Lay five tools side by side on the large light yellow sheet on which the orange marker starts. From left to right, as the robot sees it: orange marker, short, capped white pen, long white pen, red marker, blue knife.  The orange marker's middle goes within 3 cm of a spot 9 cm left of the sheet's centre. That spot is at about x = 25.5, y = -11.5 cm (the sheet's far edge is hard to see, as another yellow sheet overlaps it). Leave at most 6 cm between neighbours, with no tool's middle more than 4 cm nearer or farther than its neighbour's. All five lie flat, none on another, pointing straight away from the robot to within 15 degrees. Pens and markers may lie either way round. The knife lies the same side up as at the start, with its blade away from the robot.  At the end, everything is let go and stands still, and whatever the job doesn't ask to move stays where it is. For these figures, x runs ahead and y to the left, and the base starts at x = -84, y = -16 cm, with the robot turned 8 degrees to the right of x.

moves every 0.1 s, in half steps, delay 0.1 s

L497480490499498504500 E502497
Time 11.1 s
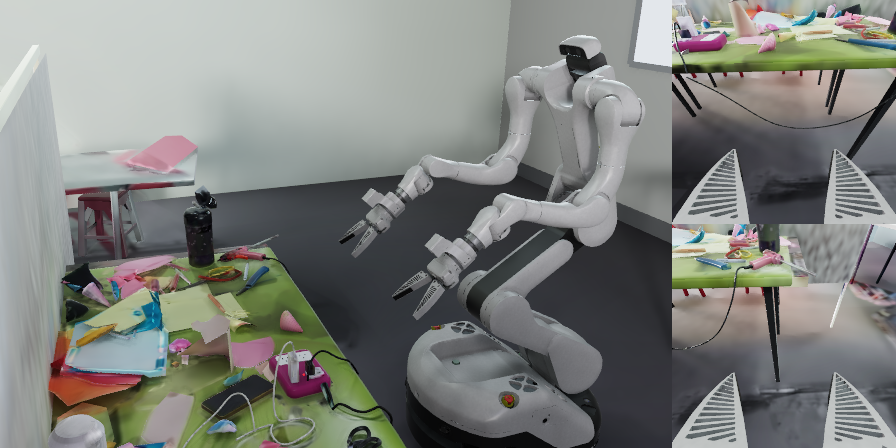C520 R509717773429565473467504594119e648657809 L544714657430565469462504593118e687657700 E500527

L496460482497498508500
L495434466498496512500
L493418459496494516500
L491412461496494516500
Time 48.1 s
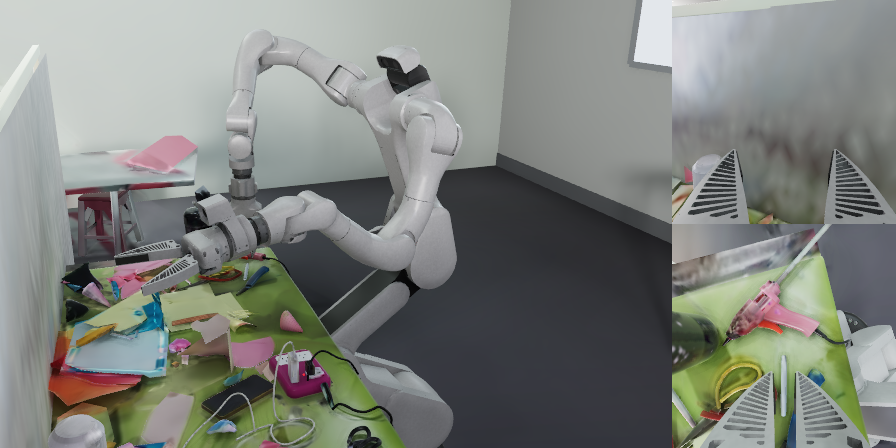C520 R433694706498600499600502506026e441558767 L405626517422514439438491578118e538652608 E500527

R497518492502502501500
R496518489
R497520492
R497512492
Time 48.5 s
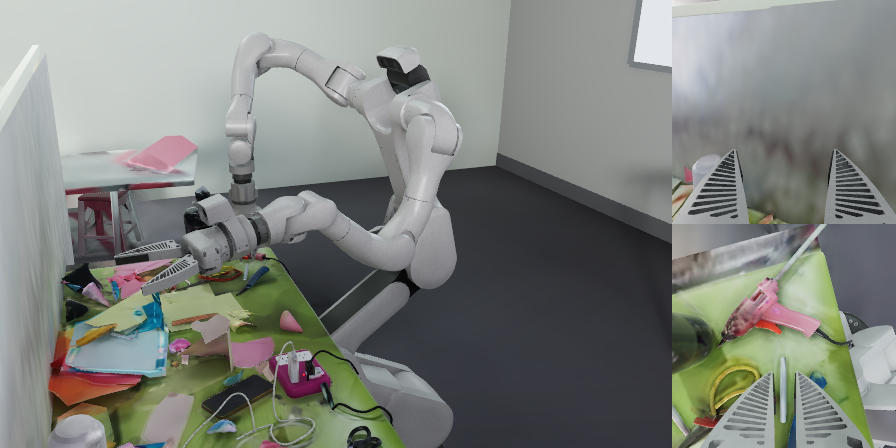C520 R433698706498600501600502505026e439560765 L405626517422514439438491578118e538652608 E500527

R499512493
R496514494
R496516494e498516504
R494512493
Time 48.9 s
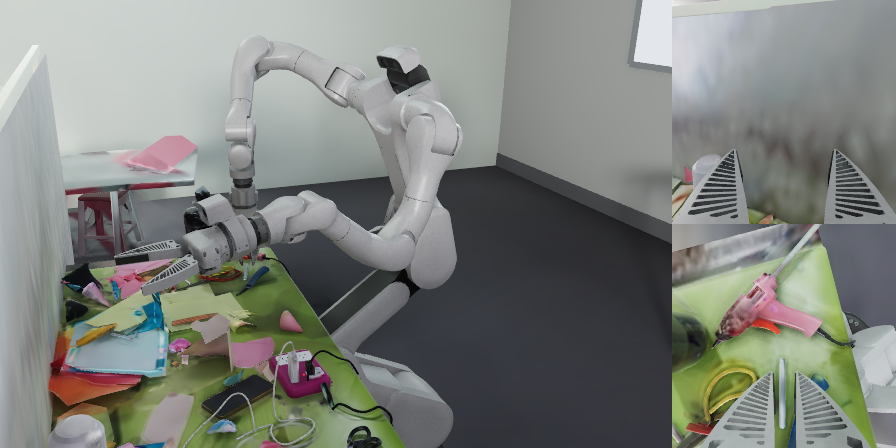C520 R433701705498600500600502505026e438562764 L405626517422514439438491578118e538652608 E500527

R497512501
R494510499
R495508497
R494508493
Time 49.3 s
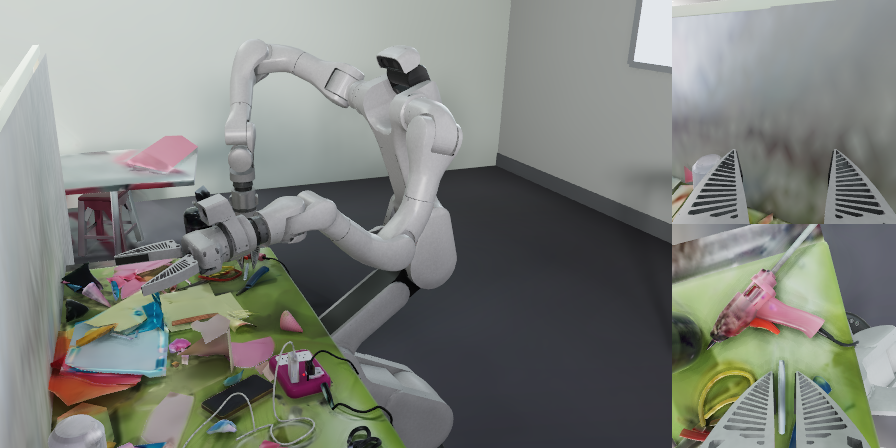C520 R433703705499600501600501505026e438564764 L405626517422514439438491578118e538652608 E500527

R494506493
R494502493
R494500495
R492498494
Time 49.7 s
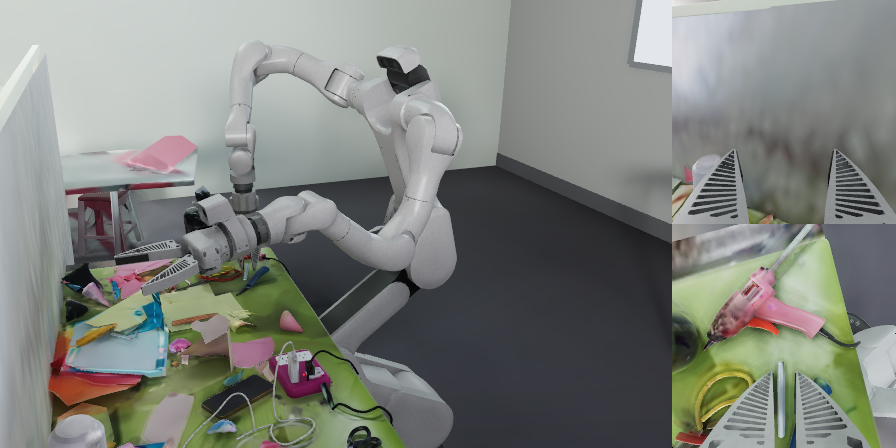C520 R433704705499600501600501505026e437565764 L405626517422514439438491578118e538652608 E500527

R492498494
R492498494
R496498494
hold
hold
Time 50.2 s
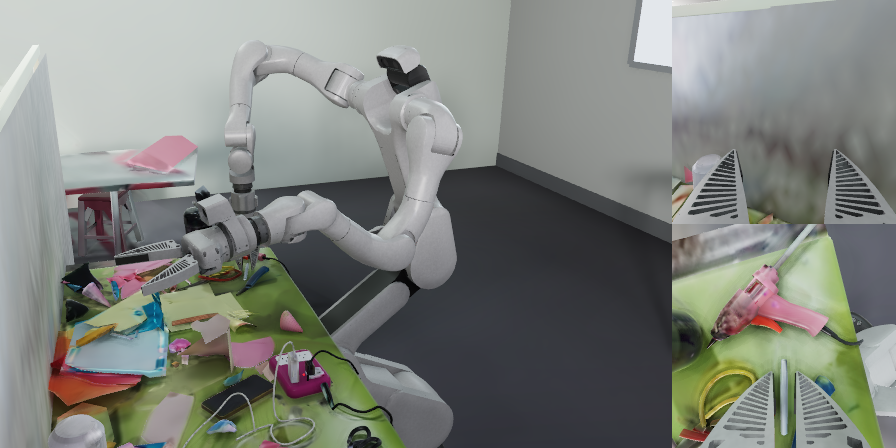C520 R432704705498600500600502505026e437565764 L405626517422514439438491578118e538652608 E500527

hold
hold
R500500500500502500473
R502500501500502500473
R502500501500500500492
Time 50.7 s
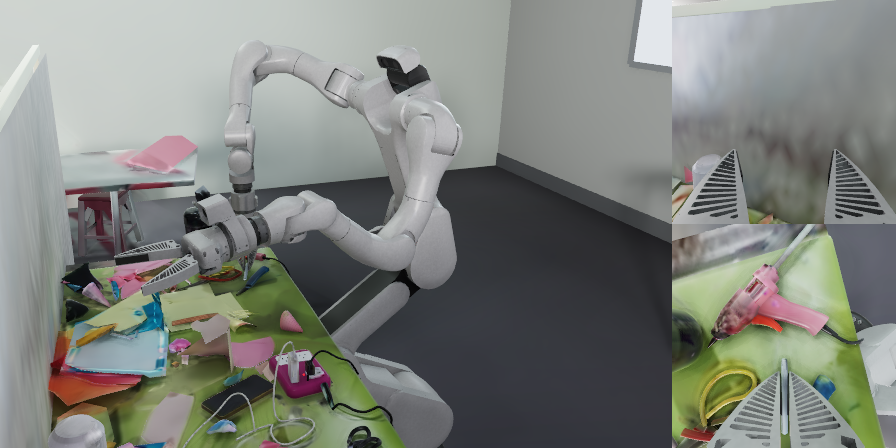C520 R432704704498600500600502505008e437565764 L405626517422514439438491578118e538652608 E500527

R502500501500500500492
R502500501500500500492
hold
R500474500
R500448500
R493432486500508500492
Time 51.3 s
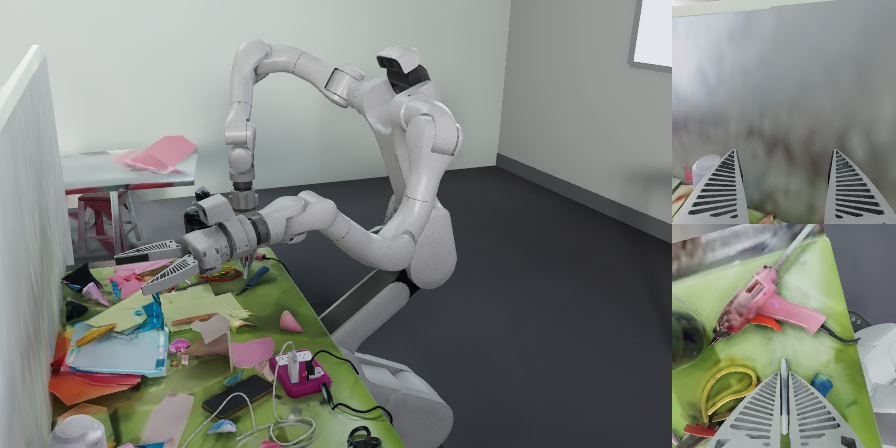C520 R433701704498600500600502505007e438564764 L405626517422514439438491578118e538652608 E500527

R487430472499516502492
R474436452501522503492
R469444439501526503492
R467460438501524503492
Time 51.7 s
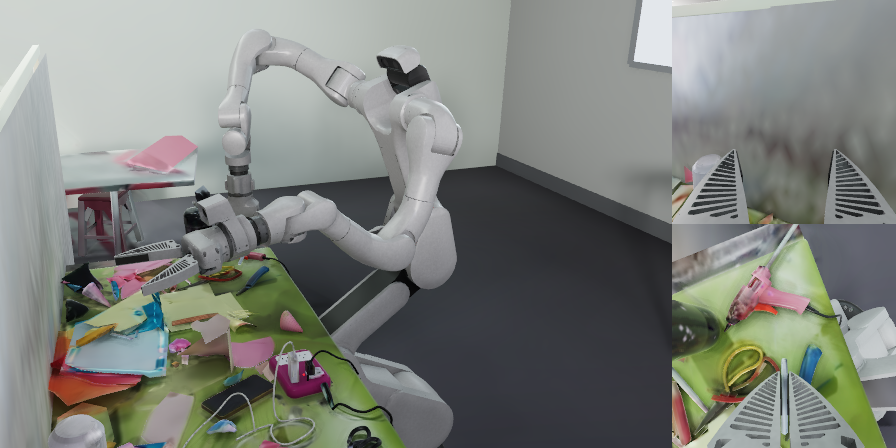C520 R431688696499600499600501491007e438558760 L405626517422514439438491578118e538652608 E500527

R473474441502520501492
R476482444502518501492
R476488444504518502492
R476490440504518502492e494488429
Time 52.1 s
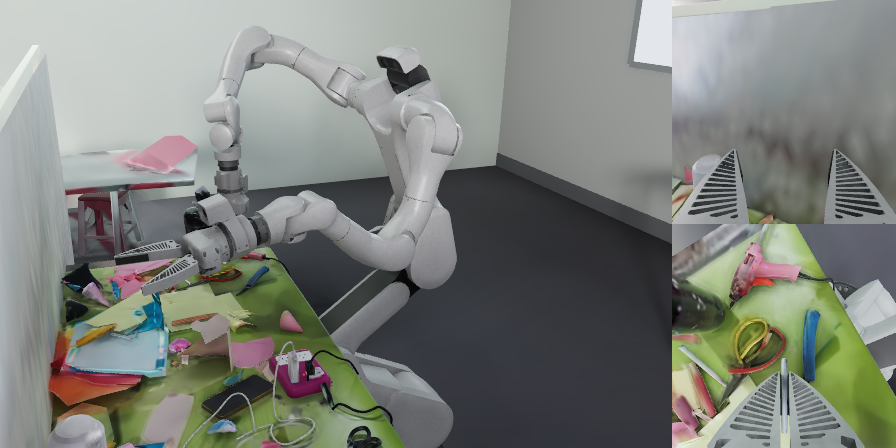C520 R426682682499600500597501476007e435555749 L405626517422514439438491578118e538652608 E500527

R475492435501518503492
R473496432501518503492
R474500430499520502492
R477502436502520501492
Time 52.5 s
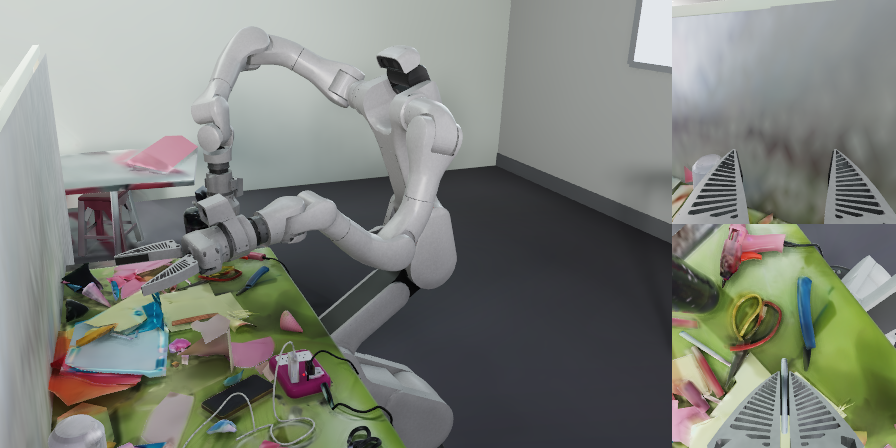C520 R421680668498600500592502462007e434554735 L405626517422514439438491578118e538652608 E500527

R477506436502526501492
R478510434502530501492
R481510460502522501493
R483512465502520501493
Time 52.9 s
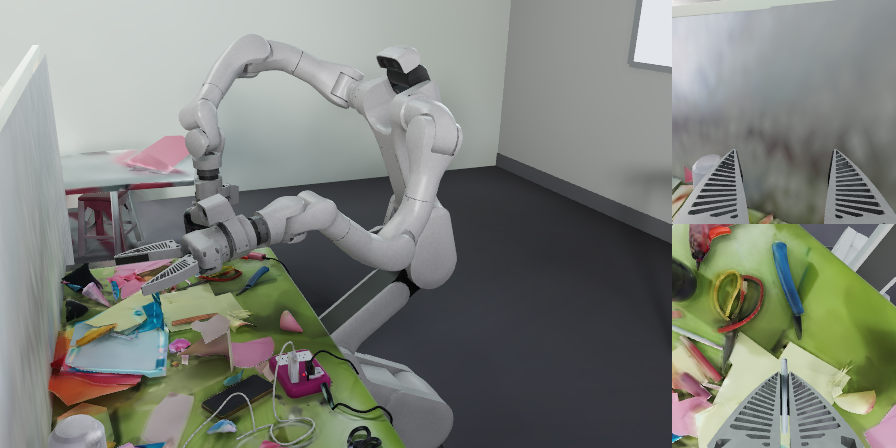C520 R416681655498600500583501445007e435558722 L405626517422514439438491578118e538652608 E500527

R483516457502526501492
R480522449502528501492
R480526449502528501492
R482530454502528501493
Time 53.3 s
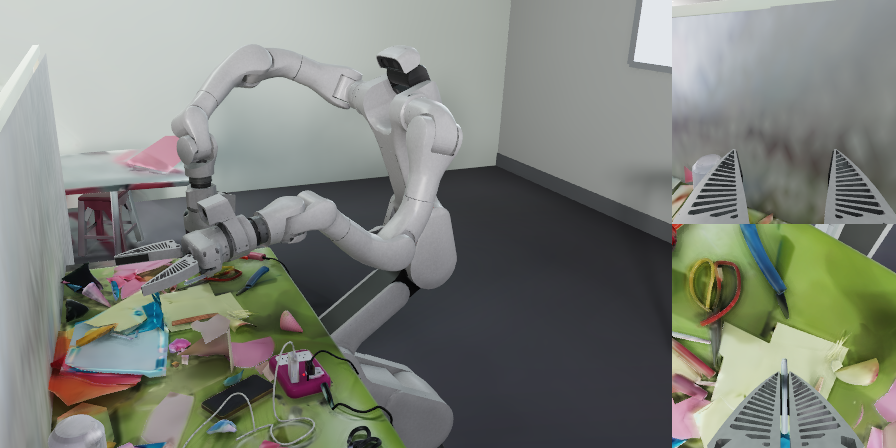C520 R412684645499600500571501430007e436564713 L405626517422514439438491578118e538652608 E500527

R485534457502528501493
R487542463502530501493
R488546470502528501492
R492532485502516501493
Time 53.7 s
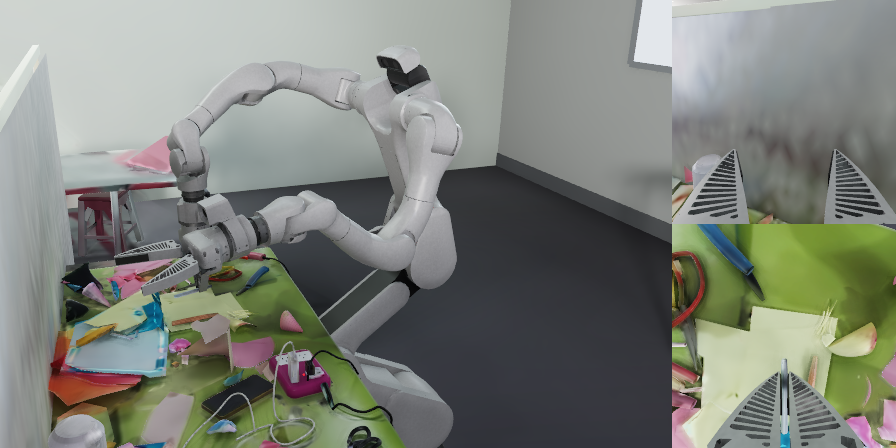C520 R409690636499600501555501416007e438574705 L405626517422514439438491578118e538652608 E500527

R494530493502512501493
R494530493502514501493
R495526496502510501492
R498522499
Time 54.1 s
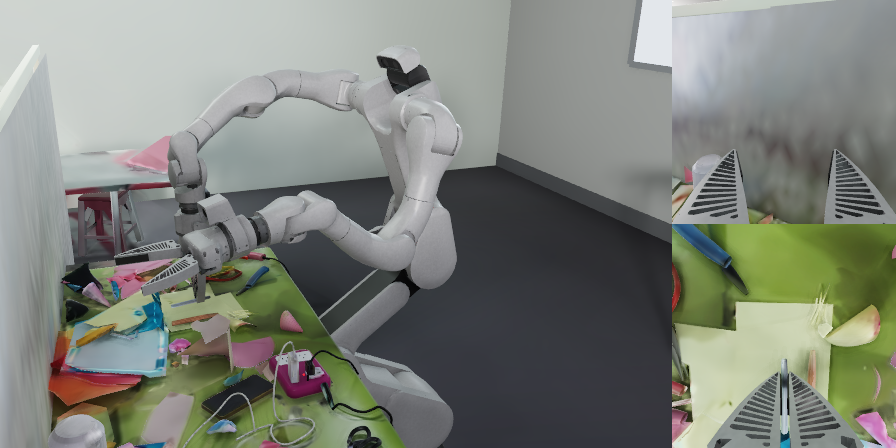C520 R408696634499600502546502411007e439581702 L405626517422514439438491578118e538652608 E500527

R499520502e500508500
R497518501
R499510497
R502510501
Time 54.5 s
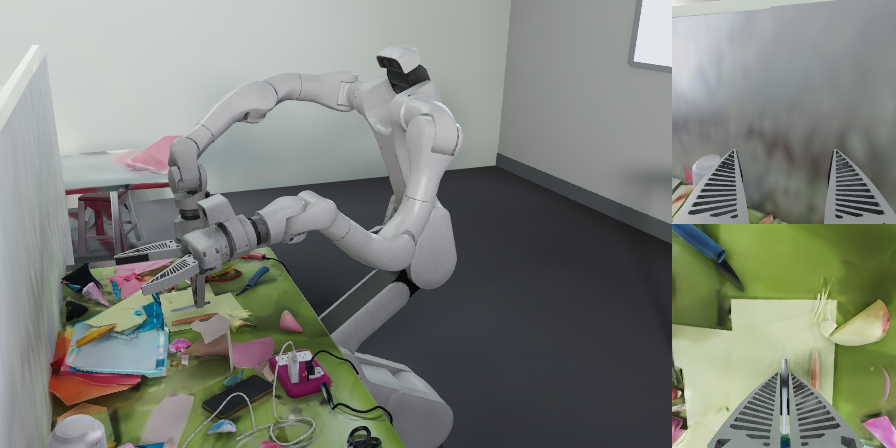C520 R407699633499600502545503411007e439584701 L405626517422514439438491578118e538652608 E500527

R499510502
R496512503
R498512504
R501512503
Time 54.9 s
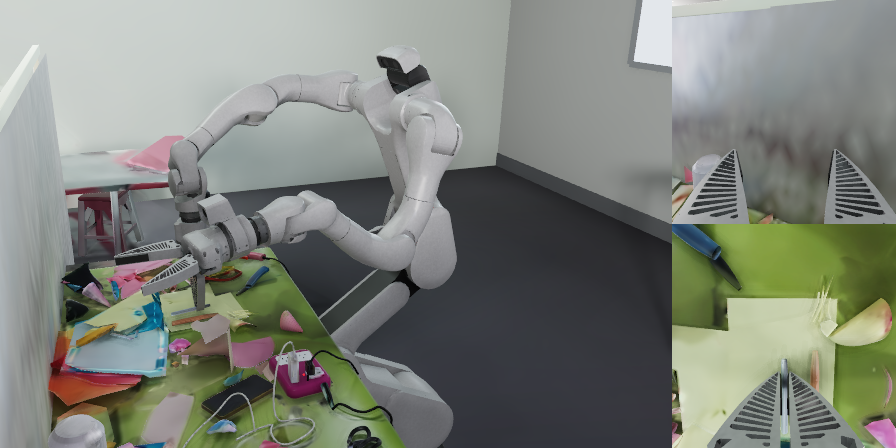C520 R407701633499600502545502411007e440586701 L405626517422514439438491578118e538652608 E500527

R501508503
R498504504
R498502504
hold
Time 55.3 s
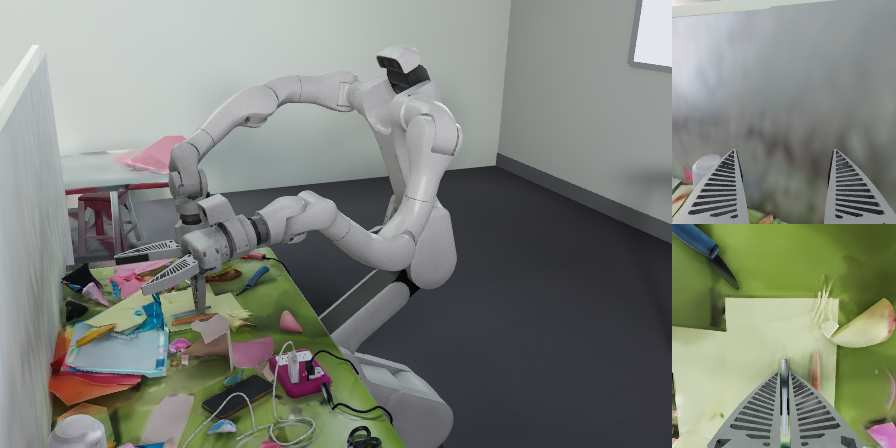C520 R407702633499600502545502411007e440587701 L405626517422514439438491578118e538652608 E500527

hold
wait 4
R500500500500500500525
R500498500500500500525
R499472502500500500519e493468510
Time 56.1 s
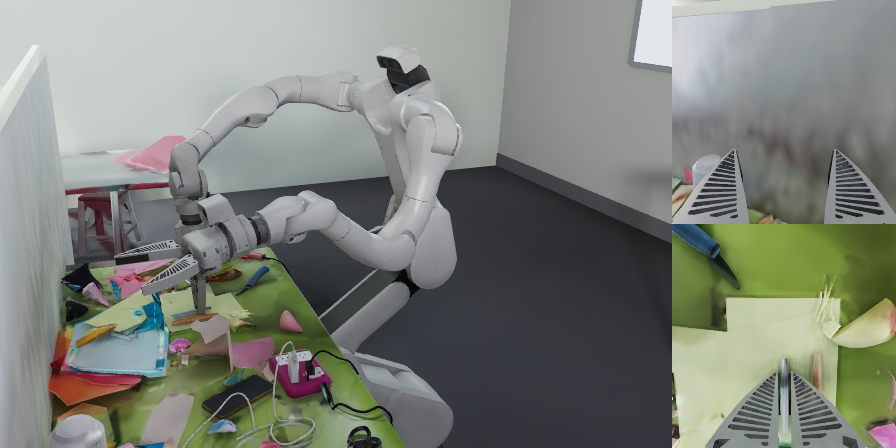C520 R407703633499600502545503411020e440586701 L405626517422514439438491578118e538652608 E500527

R499446502
R491436505499510502500
R484438510499522502500
R476446517498532504500
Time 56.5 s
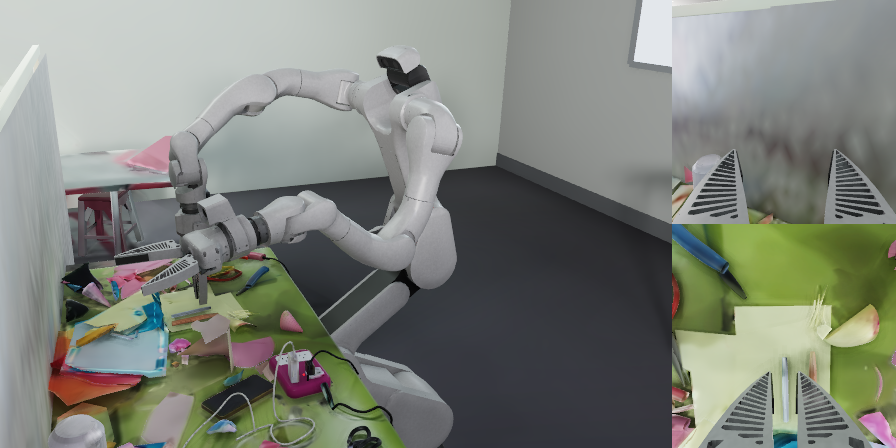C520 R408694635500600503541503409031e438578703 L405626517422514439438491578118e538652608 E500527

R474454523498538504500
R473460529499540502500
R471464533499540502500
R469472536501540503500
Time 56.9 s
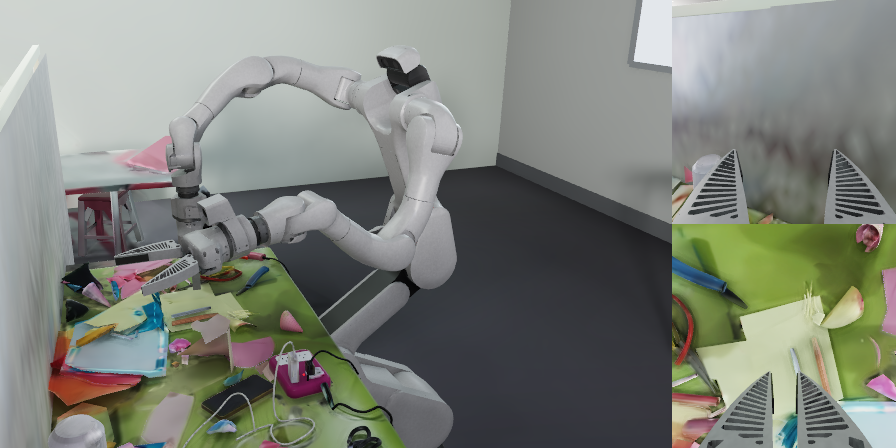C520 R404686640500600502517502401031e436567710 L405626517422514439438491578118e538652608 E500527

R469474536501540503500e493474539
R471480537500540500500e493480539
R474482536498540499500
R470486541499540502500
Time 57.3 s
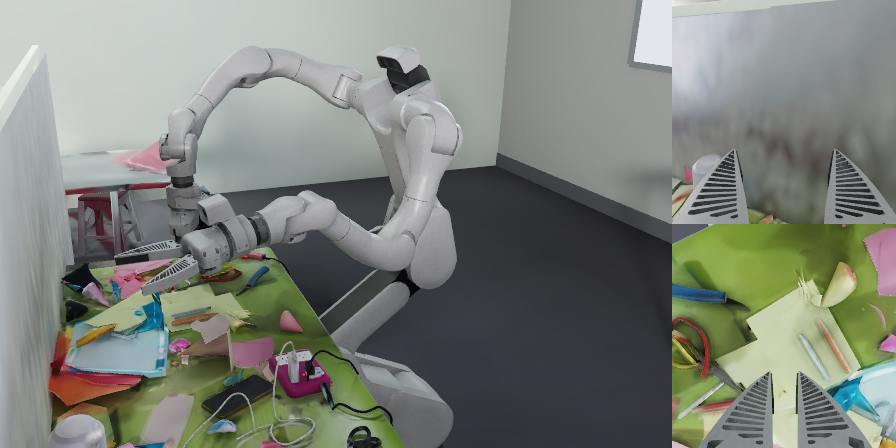C520 R399682648501600502489502401031e435562717 L405626517422514439438491578118e538652608 E500527

R470488539501540503500
R470492539502540501500
R471496542500540500500
R473500543500540500500
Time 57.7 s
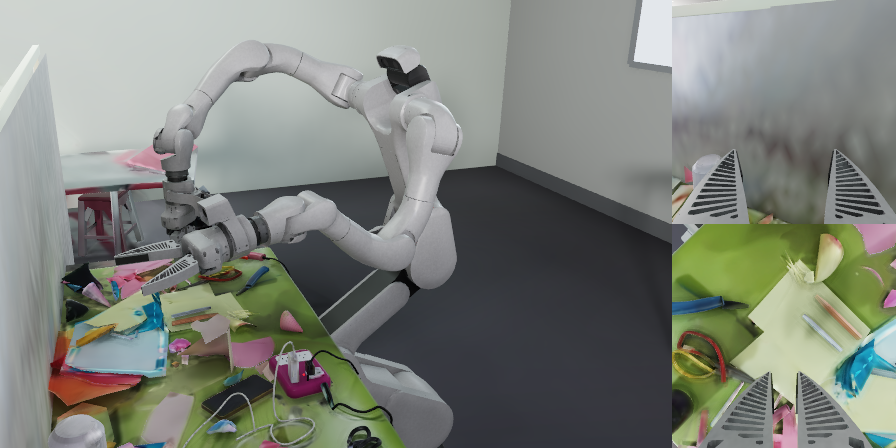C520 R393681657501600503462503408031e434559723 L405626517422514439438491578118e538652608 E500527

R472502540499540502500
R472506540499540502500
R474508541500540500500
R475512539500540500500
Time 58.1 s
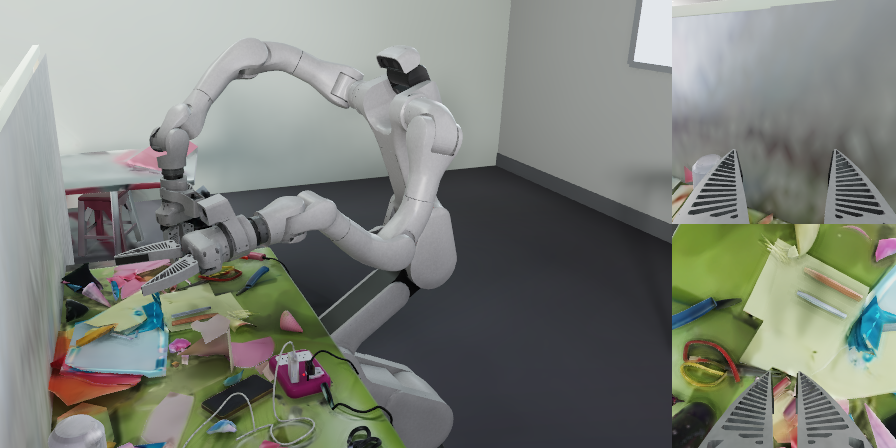C520 R388682666502600502438502422031e434558728 L405626517422514439438491578118e538652608 E500527

R475516539500540500500
R479522539502540501500
R478524538502540501500
R481526535500540500500
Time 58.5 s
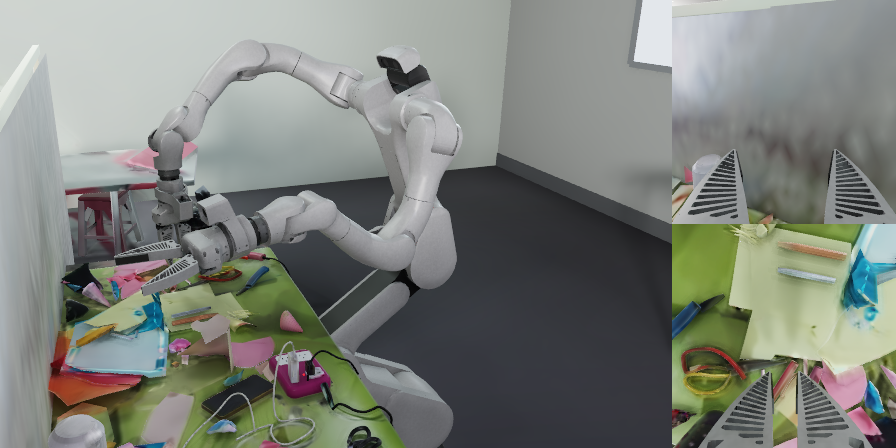C520 R384685674502600501418502442031e433560730 L405626517422514439438491578118e538652608 E500527

R484526530500536500500
R490518522500526500500
R492514512500526500500
R494512508500528500500
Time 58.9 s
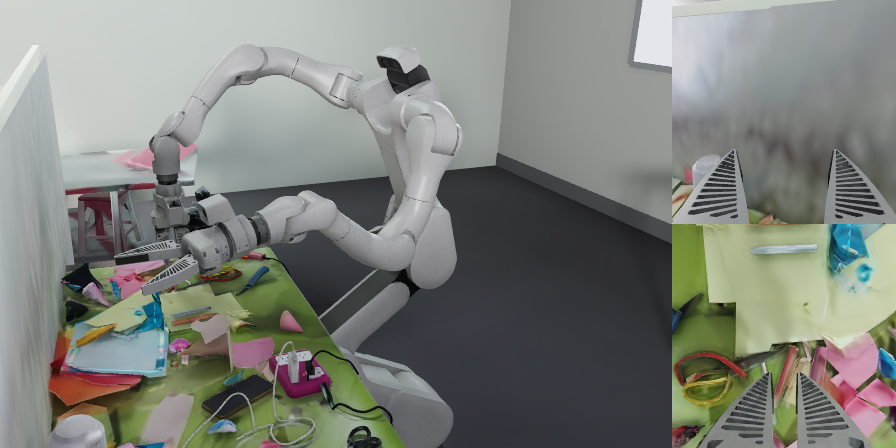C520 R382690680502600501408502462031e432563732 L405626517422514439438491578118e538652608 E500527

R494514508500524500500
R496508503500514500500
R498506504500514500500
R499506502498516499500e498518504
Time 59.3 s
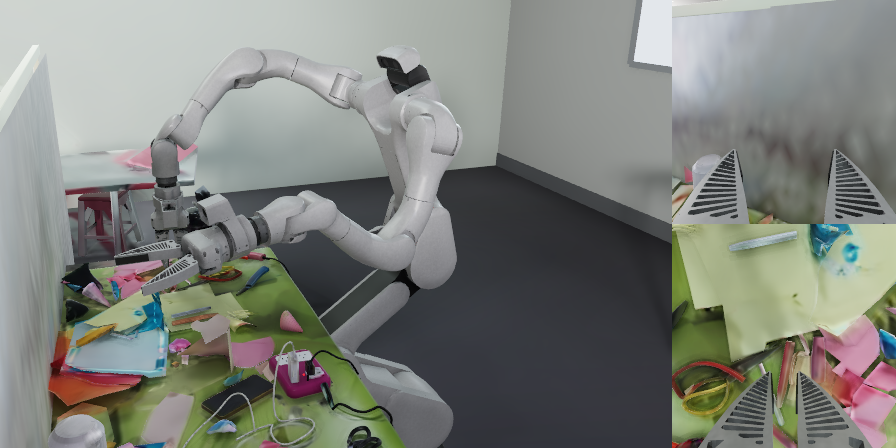C520 R381692682502600501403502475031e432565732 L405626517422514439438491578118e538652608 E500527

R498508504498516499500e498520504
R497510507500516500500
R498510504501516498500
R499506502501512498500
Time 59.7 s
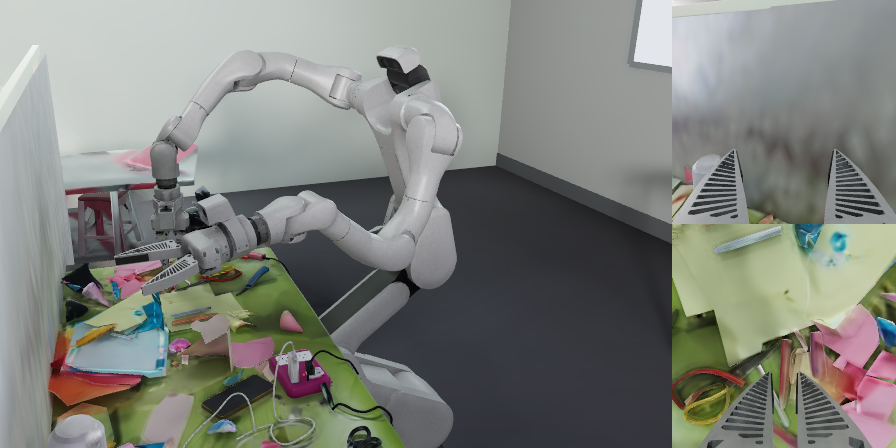C520 R381693683502600501401502486031e431567732 L405626517422514439438491578118e538652608 E500527

hold
R504500497
R502500496
R503500495
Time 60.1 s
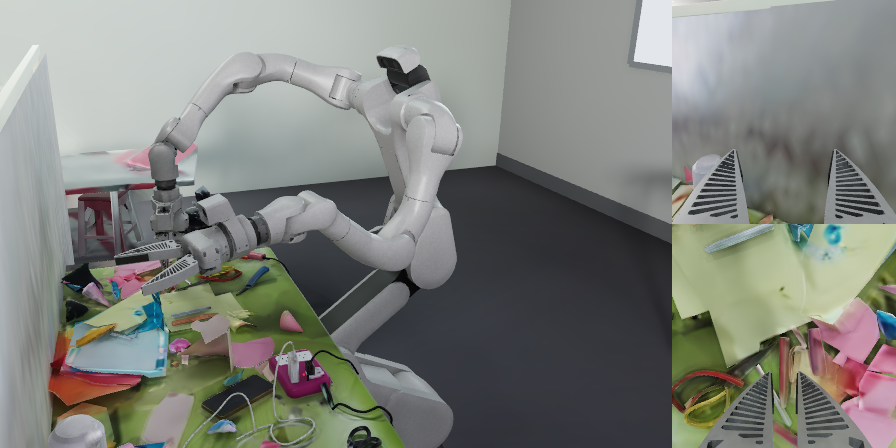C520 R380694684502600501401502489031e431568732 L405626517422514439438491578118e538652608 E500527

R504500497
hold
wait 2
R501508498
R501516498
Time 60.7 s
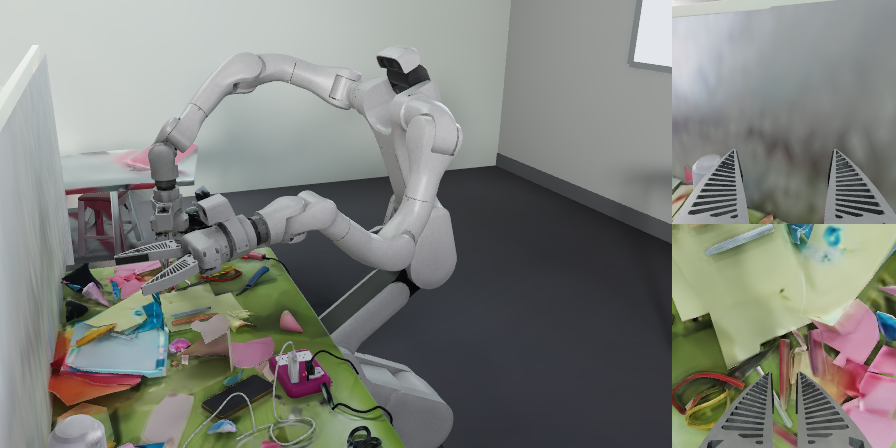C520 R381694683503600501401503489031e431569731 L405626517422514439438491578118e538652608 E500527

R501520498499502502500
R499520497
R500520500500502500500
R500520500
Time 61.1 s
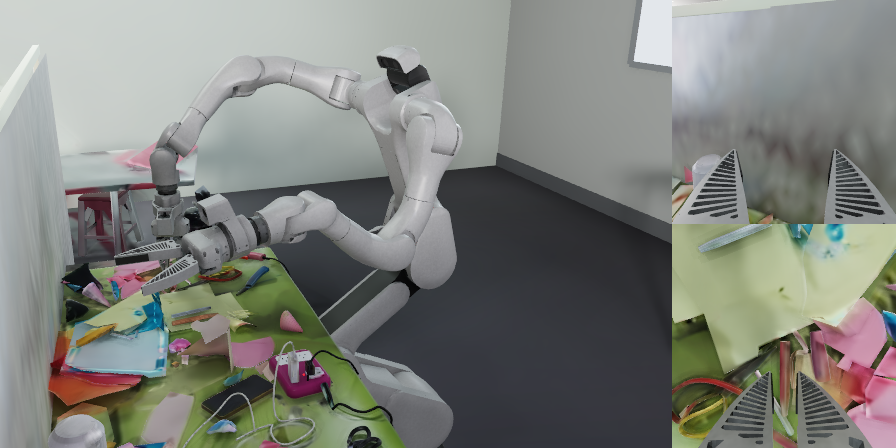C520 R381698683502600501400502491031e431571731 L405626517422514439438491578118e538652608 E500527

R498518499
R499516497500502500500
R498514495
R497512496
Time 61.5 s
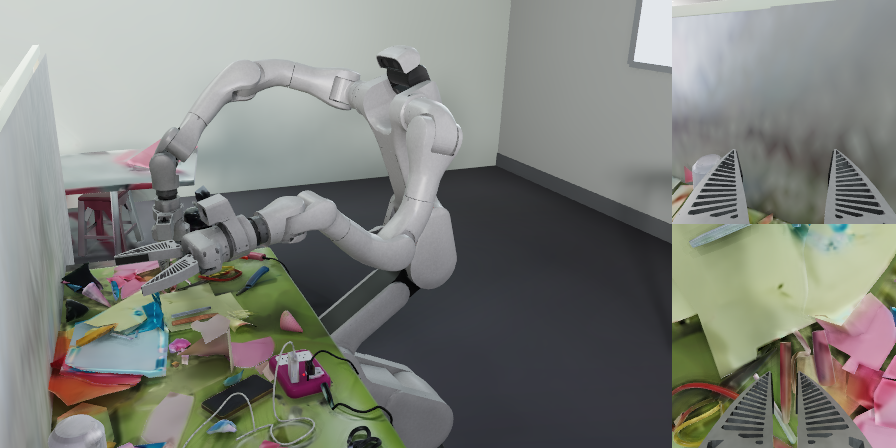C520 R381701683503600501400503492031e431574730 L405626517422514439438491578118e538652608 E500527

R498514499
R500500500
hold
hold
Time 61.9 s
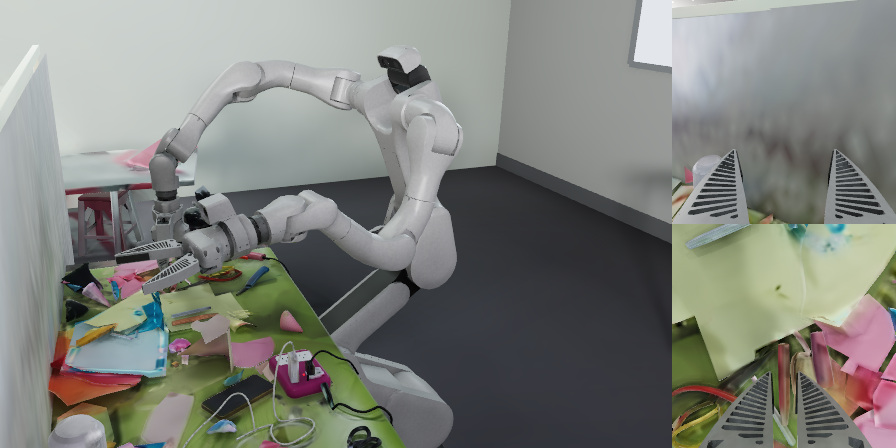C520 R381701682502600500400502492031e431574730 L405625517422514439438491578118e538652608 E500527

hold
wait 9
R497478501500500500491
R498456499500500500491
R506466510500486500495
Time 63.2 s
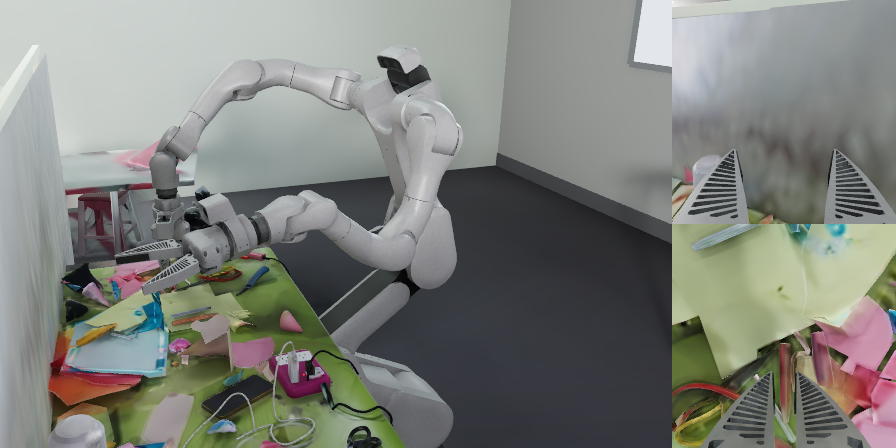C520 R381699682502600500400502492024e431573731 L405625517422514439438491578118e538652608 E500527

R515488520500470500500
R521498517498464499500
R522496515498464499500
R514496507498480499500
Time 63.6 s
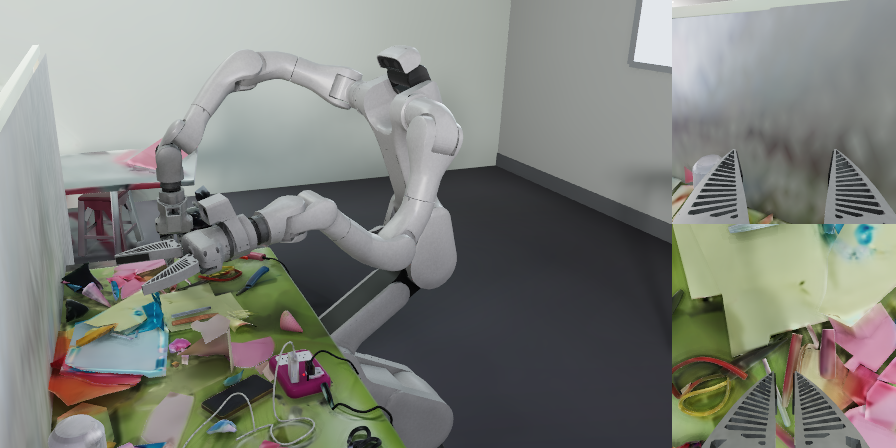C520 R383696686501600502404502472022e432567735 L405625517422514439438491578118e538652608 E500527

R512496503499482497500
R510500511501478498500
R514500509498480499500
R509498504498488499500
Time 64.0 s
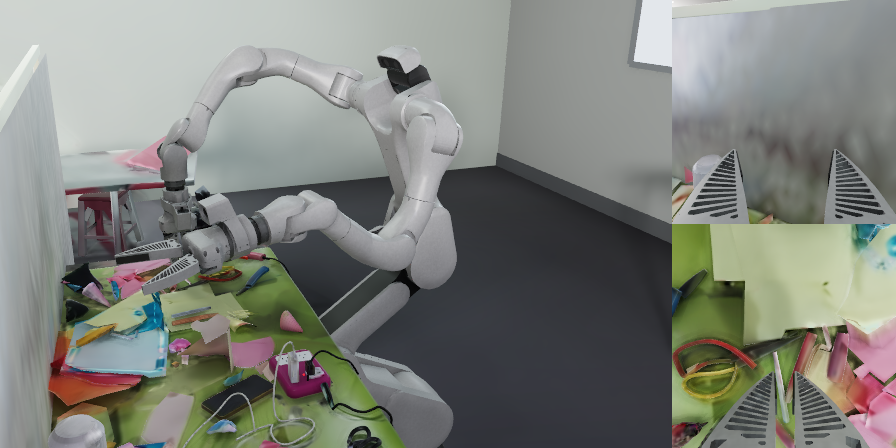C520 R385696688502600502410502457022e432564738 L405625517422514439438491578118e538652608 E500527

R504500502500490500500
R505504504500490500500
R507508503501490498500
R505506503500490500500
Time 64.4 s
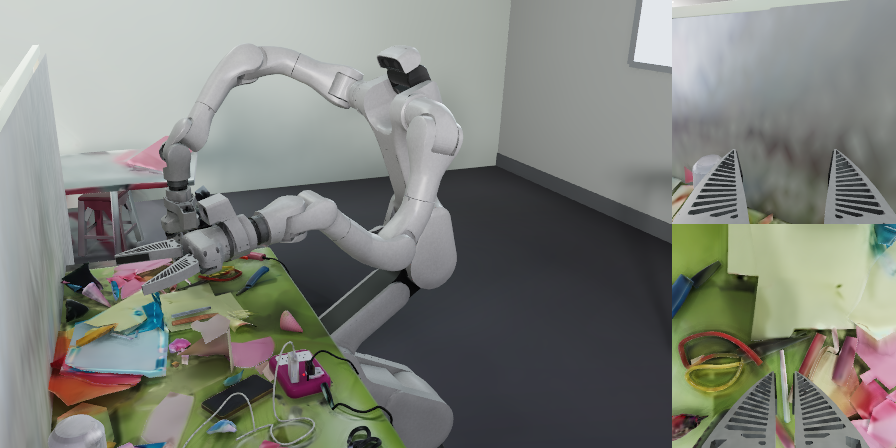C520 R386696689502600502413502451022e432563740 L405625517422514439438491578118e538652608 E500527

R507508503500490500500e498510514
R505506503498494499500e498512514
R506506501
R504504500
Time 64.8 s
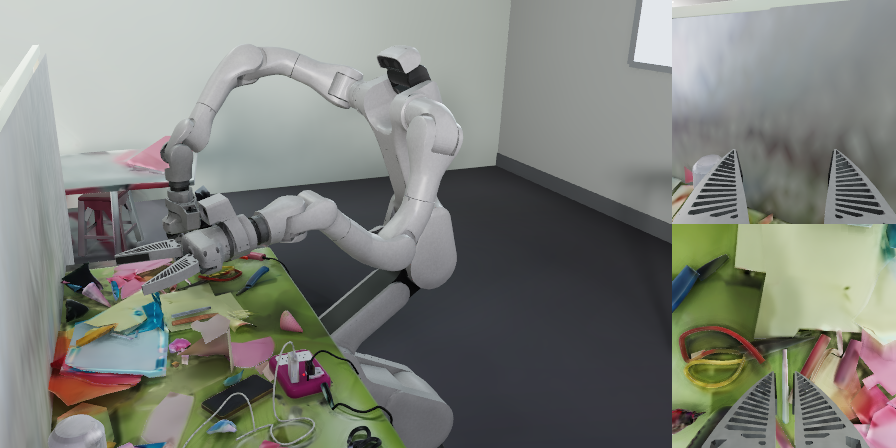C520 R386697690501600501416501446022e432564742 L405625517422514439438491578118e538652608 E500527

R503502499
hold
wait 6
R500506500
R500510500
